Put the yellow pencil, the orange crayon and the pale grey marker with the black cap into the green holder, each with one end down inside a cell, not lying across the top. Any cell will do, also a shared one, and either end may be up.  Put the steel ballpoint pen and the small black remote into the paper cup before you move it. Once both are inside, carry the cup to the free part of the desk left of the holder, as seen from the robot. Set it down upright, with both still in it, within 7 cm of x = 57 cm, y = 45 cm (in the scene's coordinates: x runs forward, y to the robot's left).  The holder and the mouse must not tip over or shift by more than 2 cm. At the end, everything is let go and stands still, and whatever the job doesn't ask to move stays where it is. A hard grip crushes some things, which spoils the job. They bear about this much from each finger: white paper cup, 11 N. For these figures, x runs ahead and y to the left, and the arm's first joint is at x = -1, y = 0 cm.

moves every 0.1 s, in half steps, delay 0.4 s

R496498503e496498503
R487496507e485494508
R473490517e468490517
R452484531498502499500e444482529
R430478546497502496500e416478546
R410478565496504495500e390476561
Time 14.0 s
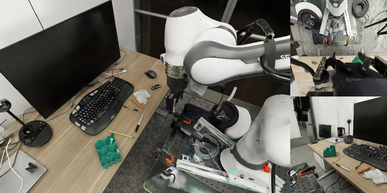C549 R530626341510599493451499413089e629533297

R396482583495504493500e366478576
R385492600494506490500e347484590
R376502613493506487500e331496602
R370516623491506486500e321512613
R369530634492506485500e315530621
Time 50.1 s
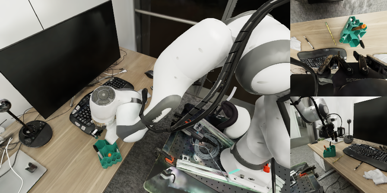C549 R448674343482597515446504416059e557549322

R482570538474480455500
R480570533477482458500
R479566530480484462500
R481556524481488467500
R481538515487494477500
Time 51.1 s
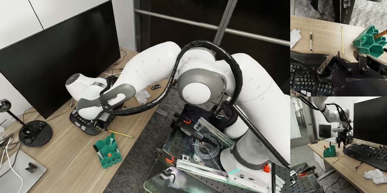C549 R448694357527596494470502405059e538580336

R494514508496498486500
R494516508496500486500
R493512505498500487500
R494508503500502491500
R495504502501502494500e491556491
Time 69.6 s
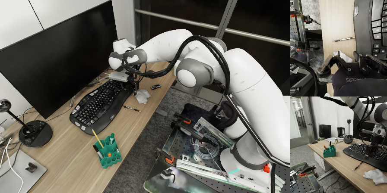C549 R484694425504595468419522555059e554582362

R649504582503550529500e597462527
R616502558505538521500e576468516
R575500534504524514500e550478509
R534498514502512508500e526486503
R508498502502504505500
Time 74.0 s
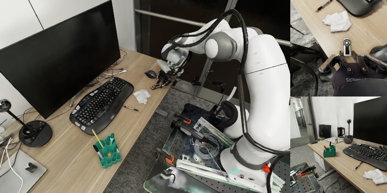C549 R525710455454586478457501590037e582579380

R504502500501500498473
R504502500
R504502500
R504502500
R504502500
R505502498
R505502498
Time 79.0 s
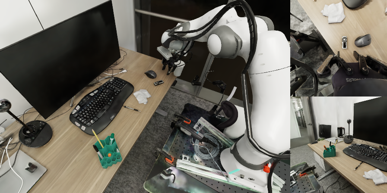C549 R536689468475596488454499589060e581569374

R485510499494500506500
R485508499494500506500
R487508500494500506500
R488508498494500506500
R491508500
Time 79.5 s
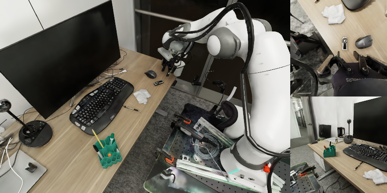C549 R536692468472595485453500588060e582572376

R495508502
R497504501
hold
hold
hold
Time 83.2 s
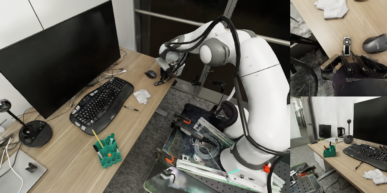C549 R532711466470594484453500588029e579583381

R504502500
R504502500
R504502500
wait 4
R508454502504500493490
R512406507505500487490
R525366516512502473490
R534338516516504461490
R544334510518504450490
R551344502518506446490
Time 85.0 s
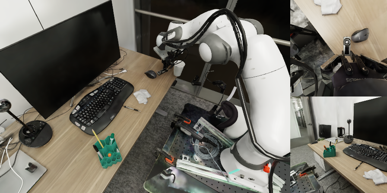C549 R539684476497600500454499589028e572572372

R575434525522508446490
R577450534522508446490
R578464540523508444490
R576478545524508447490
R567484545522508451490
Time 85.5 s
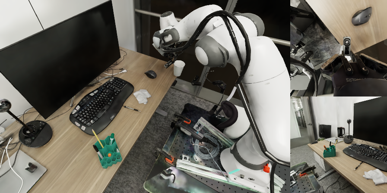C549 R551670482529595513456501590028e566569365

R555486541521506457490
R537482529514506469490
R530480525514504474490
R527476521512504477490
R528474520512504477490
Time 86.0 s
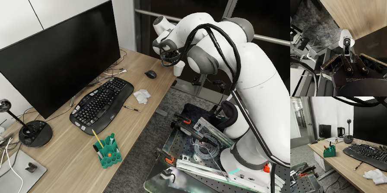C549 R564668489555581523459502591028e560574364

R525476516509504480490
R525478513509504480490
R522480514509504482490
R522480514509504482490
R519480510509504484490
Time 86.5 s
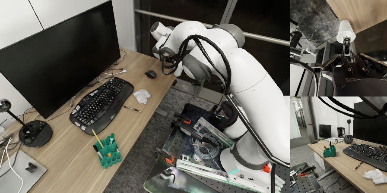C549 R569667492564572527460501592028e557580365

R514478508508504486490
R510478503506504489490
R506478501505504491490
R504478500504504493490
R504478500504504493490
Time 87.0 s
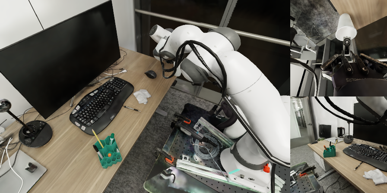C549 R572668495568567529461501592028e556583366

R504482500503502495490
R503490499
R501496498
hold
hold
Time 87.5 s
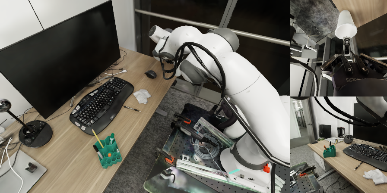C549 R572665495571564529462501592028e556584366

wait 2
R496500498502484501490
R496498500504468502490
R494500499505456503490
R498498487504450505490
R500498479503448506490
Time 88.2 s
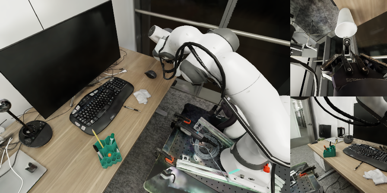C549 R572665495572563530461501592028e556583365

R501498473503446506490
R500500470503448506490
R500500470502448505490
R497500471501448507490
R498498474502448505490
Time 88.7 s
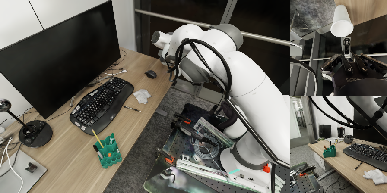C549 R570664500560559554435496575028e554577360

R502496476501462507490
R504496480500478504490
R501498485500490504490
R497498489
R497496494
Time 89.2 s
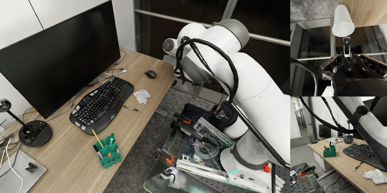C549 R569664498538558572414494550028e552572355

R500494496
R504494497
R504496497
hold
hold
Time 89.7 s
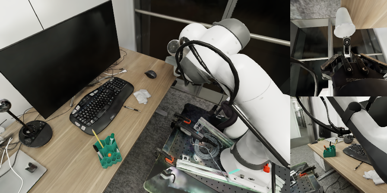C549 R568664497535559573412493547028e552571354

hold
hold
hold
hold
hold
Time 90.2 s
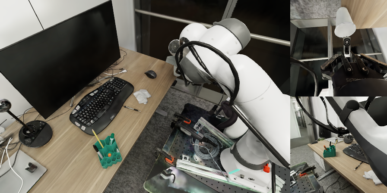C549 R569664496534559574412492546028e551572353

R498530495498500499490
R494556490496500498490
R493566487
R490574490
R490570493
R490560497
R490552501
R491544504
R489536508
R488530509
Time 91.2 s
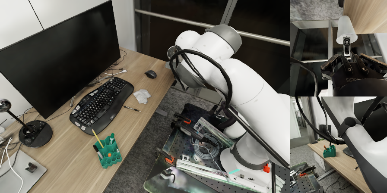C549 R568675493534560573412495546028e548577353

R488528509
R488528509
R489530508
R489530508
R491524509
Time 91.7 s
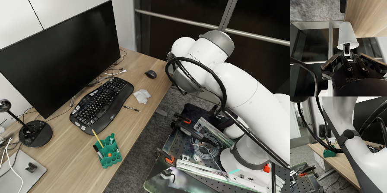C549 R568680492535560573411495546028e546582354

R491518509
R490514510
R490512510
R491510509
R493510510
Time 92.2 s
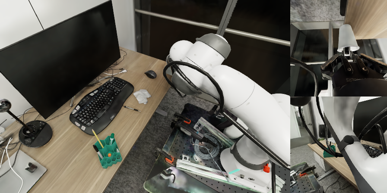C549 R568683492535559573411495546028e545584354

R494512508
R496510507
R500506504
R503502504
R504498505
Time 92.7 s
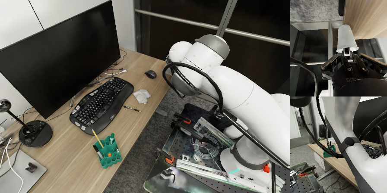C549 R567684492534559573412493547028e545586354

R504498502
hold
hold
R497498496
R497498496
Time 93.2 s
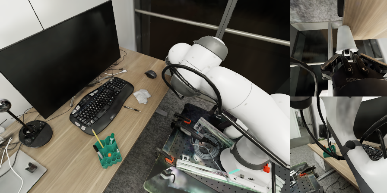C549 R567684493534559573412494547028e545587354

R497498496
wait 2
R496498500
R495500502
R495500502
hold
R502500501497502501514
R504500502498502499510
R504498502498502499510
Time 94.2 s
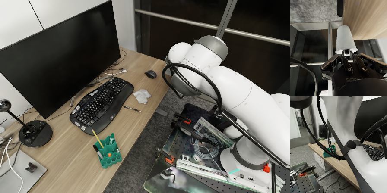C549 R566685493534560573411494546028e545587355

R504498500
hold
hold
hold
hold
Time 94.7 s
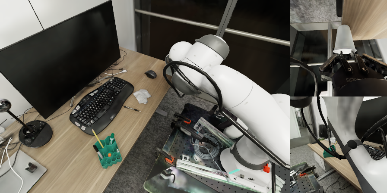C549 R566684494534560573412494546038e546586355

hold
hold
hold
hold
hold
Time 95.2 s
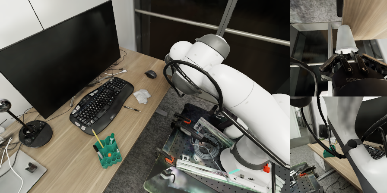C549 R566685493534560572412494547038e547583355

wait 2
R497476489
R491450479
R488430471486498506500
R488414464472498510500
R491416461459498517500
R492420464452496522500
R495422468448494524500
R494428469448494524500
R493440471449494523500
R491454470450494521500
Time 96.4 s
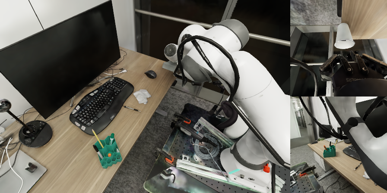C549 R564674491532571563412498547038e559568356

R493486476464496512500
R497512485478498507500
R499534488489502503500
R503544490493504501500
R505544491494506499500
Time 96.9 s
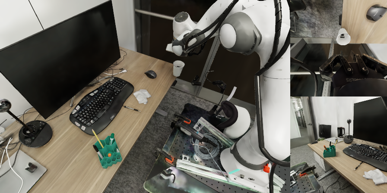C549 R563656488518590539410499544038e581552359

R508542493496506500500
R508538498
R506526501
R504512505
R501500507
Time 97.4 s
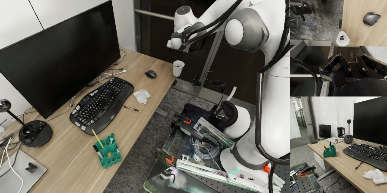C549 R562657486517592536410500543038e584551359

R498494508
R498492508
R500494504
R501496503
hold
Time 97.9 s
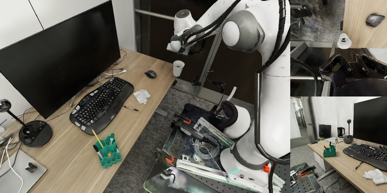C549 R563661485518592534410501544038e583552361

hold
hold
hold
R490502497497496496500e496502500
R464510492494488494500e486510504
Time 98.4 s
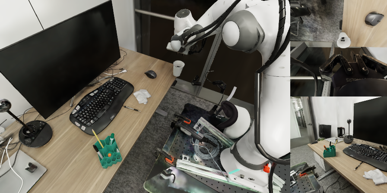C549 R563661486517592535411500545038e582553361

R425524483488474489500e470522509
R380542470478456481500e453538516
R338558451469442477500e437554521
R302572432462430473500e424570523
R280584411458420473500e415584523
R269590389453410473500e408596519
R268594366449404473500e404606514
R275594345445402475500e403614507
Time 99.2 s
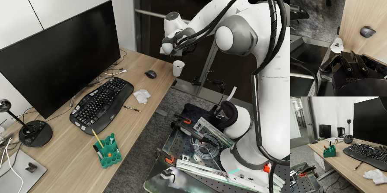C549 R541667479518594529403513520038e575558361

R290590328444402477500e405620499
R309584318442404480500e412620491
R335576316443408483500e419620486
R361566323445414489500e430614483
R388556340450424491500e441606482
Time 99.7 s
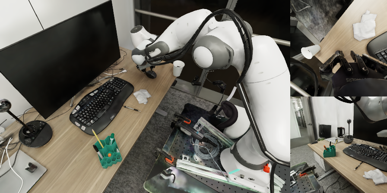C549 R498683450522597511413525457038e559572361

R415542363455436494500e453594482
R440530393463450496500e465578486
R461518429471466498500e477560492
R480506466482480499500e488542501
R492500489488490501500
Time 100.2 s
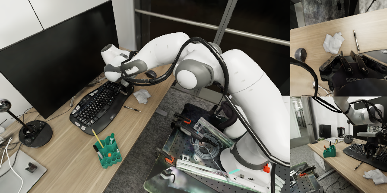C549 R471696415530595494450510414038e546588356

R498496499493496501500
R500494500493498501500
R503494499494498499500
R503496499494500499500
hold
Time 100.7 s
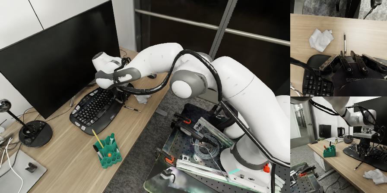C549 R466699406532594490463503407038e542595354

hold
hold
hold
hold
hold
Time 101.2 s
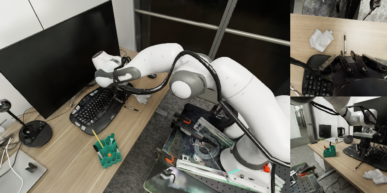C549 R467698406532594488463501407038e542596355

hold
hold
hold
R505528496
R510558494
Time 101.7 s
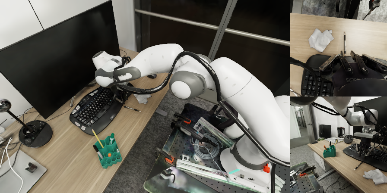C549 R466698406532594487463500407038e542598355

R510558494
R507560495
R505554498
R506544501
R505540503
R504528505
R503518506
R502510508
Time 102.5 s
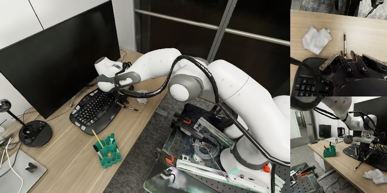C549 R468708404533593486463499407038e542601356

R502504508
R502504508504500502463
R503504506504500502463
R505502503503500499465
R506500501503500499475
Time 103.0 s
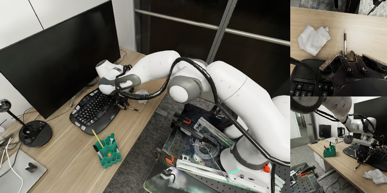C549 R468711404533593486463499407038e542602356

R505500496501500498484
R505500496501500498489
R505500496501500498489
R504500497501500498489
hold
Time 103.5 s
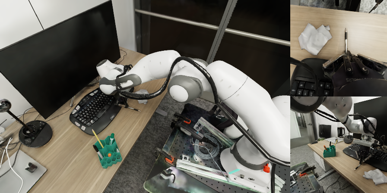C549 R468711405531594487463499407012e542602356

hold
hold
hold
R504488500
R507474499
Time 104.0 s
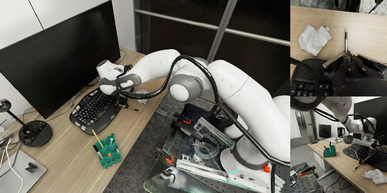C549 R469711405532594487463499407012e542600356

R512460499
R512446502
R512418516510506503490
R510398528518512505490
R510414524516510504490
R510438515511506501490
R511468506
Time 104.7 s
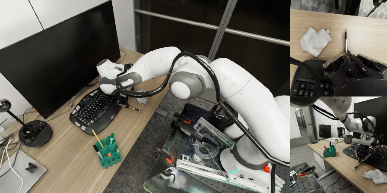C549 R470707404532594487463500407012e543595355

R507488504
R502496505
R498494508
R496490507
R496490507
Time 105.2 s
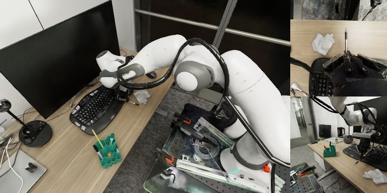C549 R471697406530595491458505410012e545586354

R496492503
R497496501
hold
hold
R503502504e499502502
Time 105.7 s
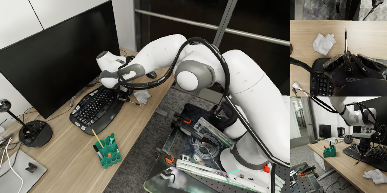C549 R471697407530595493458506409012e545585354

R509500514504504497490e501500503
R520498531511510497490e504498505
R531496553519516494490e508494506
R544492571524522493490e511490508
R555488588532528492490e516484513
R568482602538534493490e519480515
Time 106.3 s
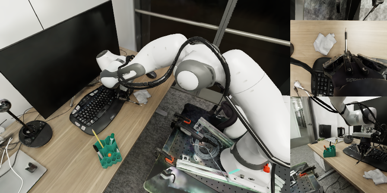C549 R472696409531595494457509410011e546585355

R579476615542538493490e524474515
R589470623546542495490e525470516
R597464627552544496490e528468515
R603458630556544498490e530464516
R609452631559544500490e533464515
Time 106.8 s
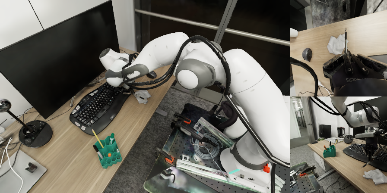C549 R482694426537592510444530423011e547583356

R614446630560544503490e535462514
R619442625561544505490e535462514
R621438622562542508490e536460513
R622436615561540510490e537460511
R621436608561536513490e537462511
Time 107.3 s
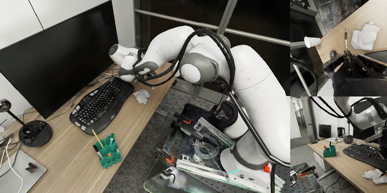C549 R501685453545583532428556458011e552579359

R619436600559534516490e538462509
R617436590557530517490e539462507
R616438580554526518490e539462507
R609440572551522519490e537464506
R603446562547520518490e537466504
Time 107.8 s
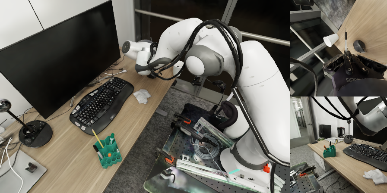C549 R524672478553567552420560504012e558573361

R596450554542516518490e535468503
R589456546538514518490e532472504
R579462538533512518490e530474503
R570468531529510518490e527476501
R559472525524506515490e524478502
